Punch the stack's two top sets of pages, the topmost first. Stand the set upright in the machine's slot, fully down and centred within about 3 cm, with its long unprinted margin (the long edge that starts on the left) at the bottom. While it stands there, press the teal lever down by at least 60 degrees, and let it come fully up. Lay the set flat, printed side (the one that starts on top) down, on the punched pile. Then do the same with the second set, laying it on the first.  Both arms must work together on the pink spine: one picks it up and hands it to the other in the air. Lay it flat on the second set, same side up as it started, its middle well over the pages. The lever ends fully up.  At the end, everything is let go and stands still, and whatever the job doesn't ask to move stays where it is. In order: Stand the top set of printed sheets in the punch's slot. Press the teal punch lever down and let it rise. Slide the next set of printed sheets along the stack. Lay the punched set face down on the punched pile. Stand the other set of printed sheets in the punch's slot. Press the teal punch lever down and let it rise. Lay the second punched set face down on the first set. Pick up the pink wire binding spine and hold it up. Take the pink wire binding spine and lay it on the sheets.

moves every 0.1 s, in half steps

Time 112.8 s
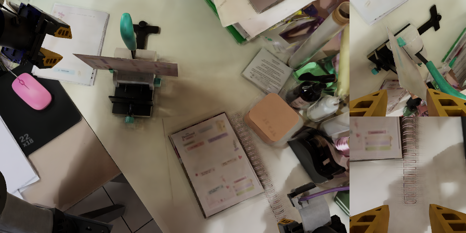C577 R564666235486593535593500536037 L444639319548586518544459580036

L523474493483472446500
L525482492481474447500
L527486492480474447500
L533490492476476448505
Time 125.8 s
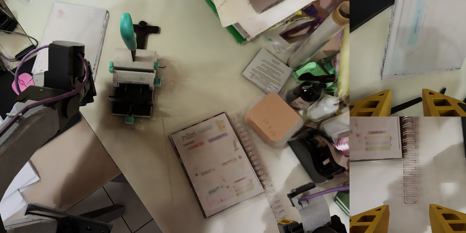C577 R564666235486593535593500536037 L443679318491585552487448584027

L509462422467522508500
L506446427476526514500
L506434437486536520500
L506434447490542527500
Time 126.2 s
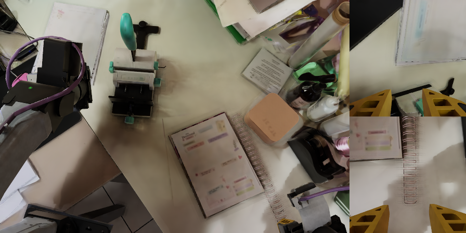C577 R564666235486593535593500536037 L444670311492588546498454589027

L502448448490546535500
L499454451489548540500
L498458455491548541506
L495456462491548541506
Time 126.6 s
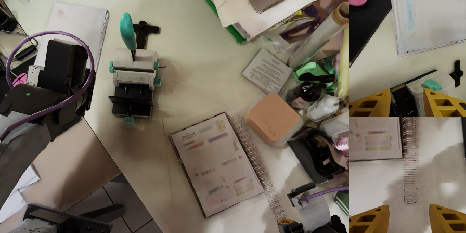C577 R564666235486593535593500536037 L446664307489588546525457587031

L495456462493548543505
L494454464495548542500
R500530502 L494454464495546542500
R499560504500496500500 L492452465497544540500
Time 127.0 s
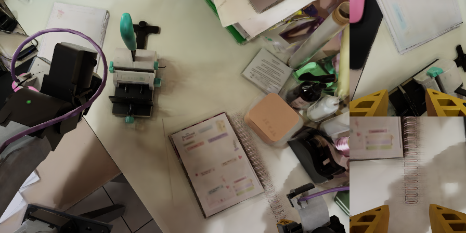C577 R564668234485593534593502536037 L448658305485586549551464578034

R499562506 L489460472498534533500
R508562517505496495500 L489462470498534533500
R515556527508496492500 L489464472498534533500
R512554526506498492500 L490466474497530530500
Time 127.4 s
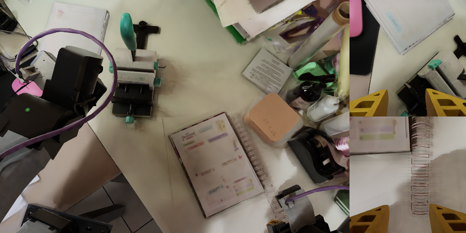C577 R562679234482593531592505538037 L449653303482584552567472568034

R514542525506498492500 L490460474497534531505
R517532527508500492500 L489456472498536533505
R517522521508502492500 L490464474499530529500
R514518517506502492500 L490466474499530529500
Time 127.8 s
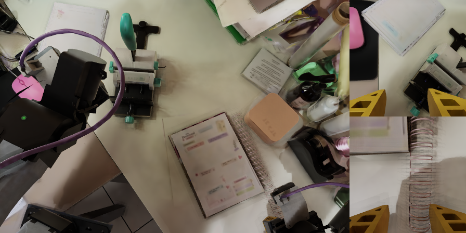C577 R562684235482593532592504538037 L450649301481582554580480557038

R512514516506500492500 L488470476499528529500
R509516514505500495500 L488470476498528527500
R509514510 L487472480499522521500
R509512510 L487472480499520521500
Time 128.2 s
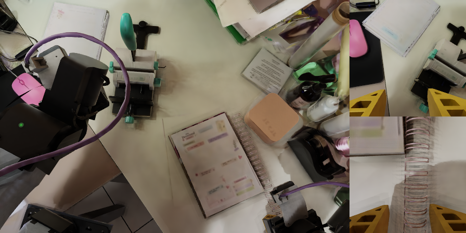C577 R563686236483593533592503539037 L450646300480580556587489547038

R507510511 L489472480499522521500
R506512509 L491472479499524523500
R504512509 L489470480499524523500
R506510507 L488474482500518518500
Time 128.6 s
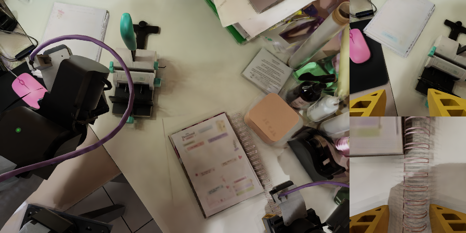C577 R563687236483593533592503539037 L451643299480579558593496538038

R506508507 L488480484501512514500
R506508507 L486486485500506510500
R506508507 L486488485500504508500
R506506507 L487490487499502506500
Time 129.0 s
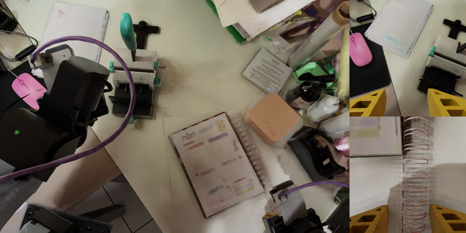C577 R563687237484593534592502539037 L451643299480578559594498535038

R505506505 L487488487
R505506505 L489490488
R502506501 L492494492
R502506500 L497498497
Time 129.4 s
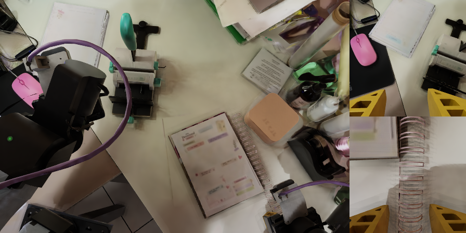C577 R563687238485592535592501539037 L449641298478578559594500534038

R502504500
R500504498
R500504498
R500504498
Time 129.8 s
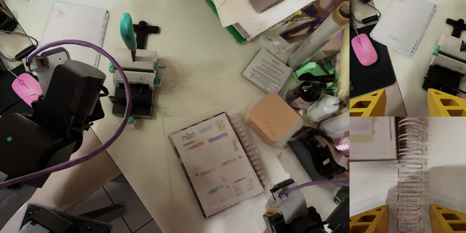C577 R563687238485592536592500539037 L449641297478578559594501534038

R499504496
R499504494
R499504494498500499479
R499504494498500499479
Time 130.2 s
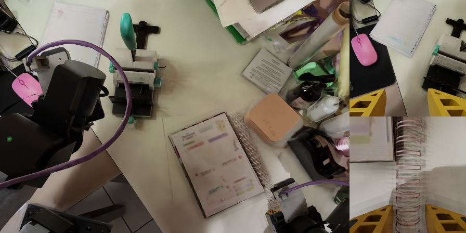C577 R564687239486592537592499538026 L449641297478578559594501534038

R496504493496500501488
R496504491494500501493
R496504491494500501493
R496504491494500501493
R496504491
R496502491
R496504491
R496504491
R496502491
R496502491
R496504491
R496504491
R496502491
R496474491 L506504499497498497500
R494446491 L514508497493496496500
R490420494 L519512494488492494506
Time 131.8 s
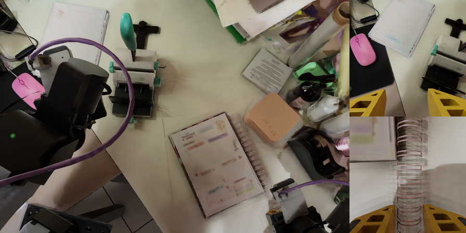C577 R563685238486592535592499538024 L451641298478578558594500534039

R489398498 L520516487486490493506
R470396503 L514520482484488491505
R452404499495502505490 L512520479484488491500
R455430492493502506490 L508518480484490493500
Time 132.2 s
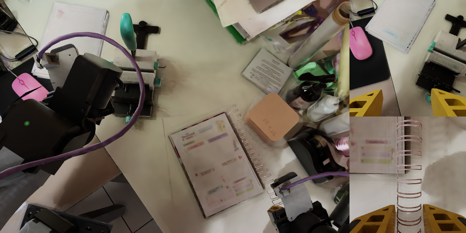C577 R559672241486592537591497542024 L453643298477581554592500539045

R445446494493506506490 L512518479484492493500
R434458501493506504490 L512518479484492491500
R421456512496504501490 L513520478484492491500
R427454521500508500490 L513520478484492491500
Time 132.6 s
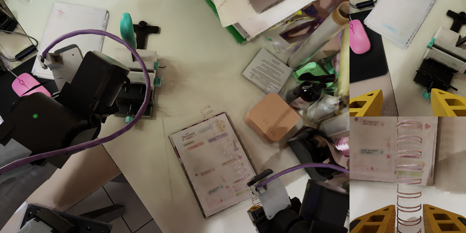C577 R547669242482593531588501548024 L455644297477583550591500542045

R432454526504512499490 L513520478482494492500
R433456530504514499490 L513520478482492492500
R460460530506518499490 L510518479484494493500
R458460541510518500490 L509518477484494493505
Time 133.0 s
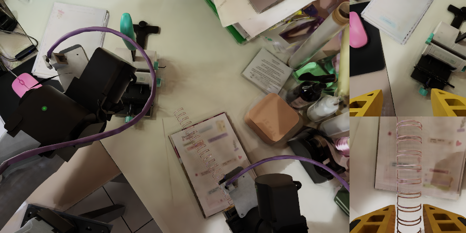C577 R535667242482595527587503550024 L457645297478586546590499544046

R452460548514516499490 L509518477484494493505
R428456554516508500490 L513518476482494492500
R419452560517508502490 L515520476480494492500
R418452564519510504490 L514522474480492492500
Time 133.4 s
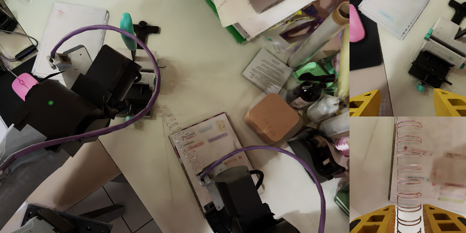C577 R524667245484596524586502551024 L459646297479588543588498547049

R426454560519510504490 L513522474480492492500
R424454561520508506490 L513522474480492492500
R419454560518508506490 L512520473480492492500
R419456558518506506490 L512520473480492494500
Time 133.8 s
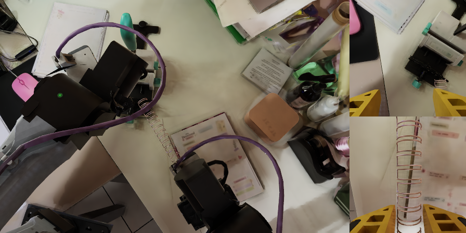C577 R512666249484595525585500552024 L462648296480590539587498550049

R415456559518504506490 L512520473480492494500
R413456559518504506490 L512520473480492494500
R417458556516504507490 L510520473480492494500
R412458555516504507490 L510520471478492493506
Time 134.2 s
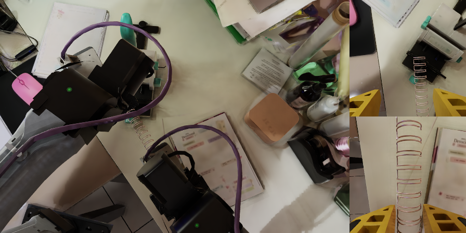C577 R500666253484595526584499554024 L464649295481592535585498552051

R412460555516502507490 L512520471478490493506
R416462552514502507490 L512520471478492495500
R443462544514504507490 L503538477481494496500
R467464534514504507490 L494552483483496498500
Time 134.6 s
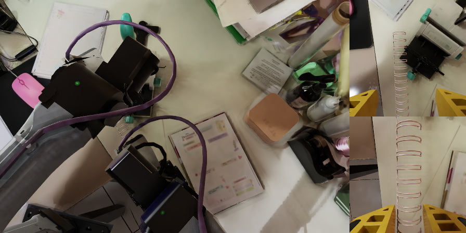C577 R489665257484595527584499554024 L466651295482594530584498554055

R484464528514504505490 L489562488485496497500
R486466528514504505490 L489562486485498499500
R486466526512504506490 L490558492487498499500
R486466526512502506490 L492550494491498498500
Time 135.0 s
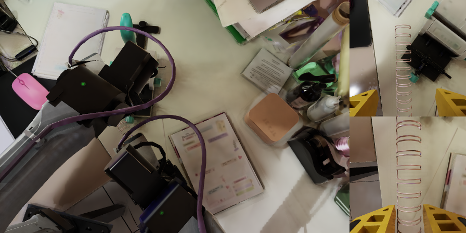C577 R489664258483594529585499553024 L465656295482594528583500555055

R489470523512502506490 L490548492489500498500
R495482514507502503490 L489546490489500498500
R499492506 L489544490489500498500
R499494504 L491544490489502498500
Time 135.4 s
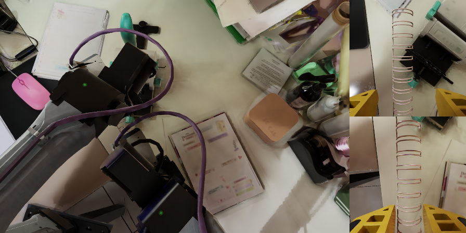C577 R487661260482593533585498553024 L464660296482594529583499556055

R500496502 L491546488487502499500
L491542488487502499500
L491536486488502501500
L492530483488502501500
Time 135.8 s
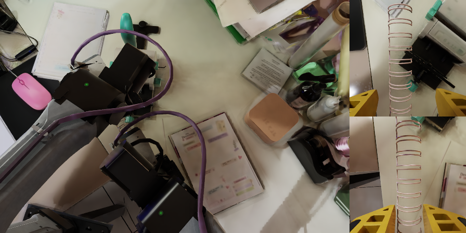C577 R487661260482593533585498553024 L464662297483594529583498556055

L492528481488502501500
L489528480488500501500
L489528480486500501500
L492524481488500501500
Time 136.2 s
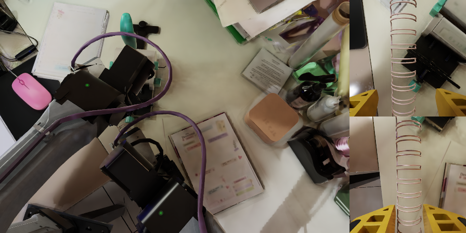C577 R487661260482593533585498553024 L464664296482595527583500556055

L495514489492502500500
L498508490
L499502496
hold
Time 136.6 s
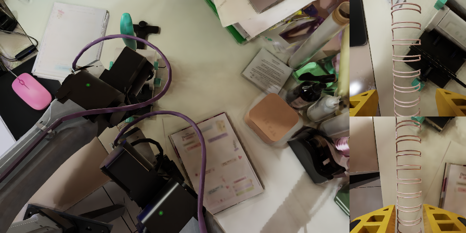C577 R487661260482593533585498553024 L463665295483595524584501555055

hold
hold
L498498500500498500460
L498498500500498500460
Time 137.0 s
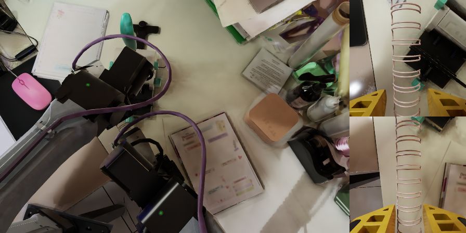C577 R487661260482593533585498553024 L463665295483596524583501555031

L500498500502498500478
L500498502502500500492
L500498502502500500492
L500498500502500500492
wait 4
R500500498500498500516
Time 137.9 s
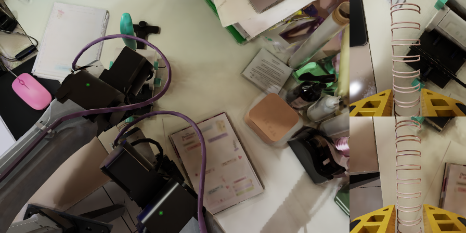C577 R487661260482593533585498553025 L463665295483596524583501555024

R500500498500498500516
R500500498500500500512
L500494502
L500494502
L500494502
R508474490 L500494502
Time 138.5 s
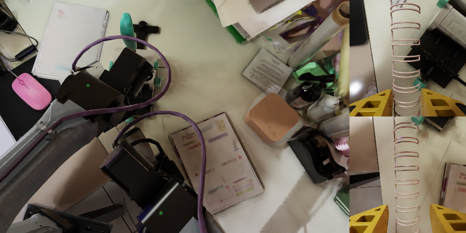C577 R487661260482593533585498553038 L463666294482596524583502555024

R513446478 L500494502
R513444478 L500496502
R516440472500500500508 L473490508500508500490
R524450462498500499508 L444484515500518500490
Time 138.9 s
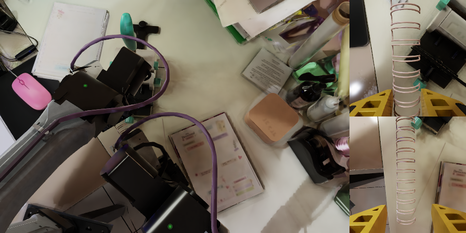C577 R489653258480592534585499553044 L461665295483595524584501555024

R532456452 L423478520500526500490
R539456448497504497500 L422480526498536500490
R545458448499508496500 L432486536498546499490
R550466449499510496500 L444492540496548499490
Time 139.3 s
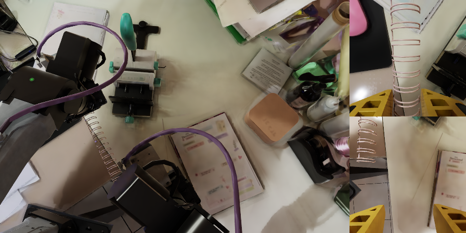C577 R494646251479592534585500553046 L446661299484595525588502547024

R560478451499520494500 L458496559497552497490
R571488451496526493500 L475498578501556496490
R568502456496526491500 L489498585503552495490
R552512469495520487500 L498506597505548495490
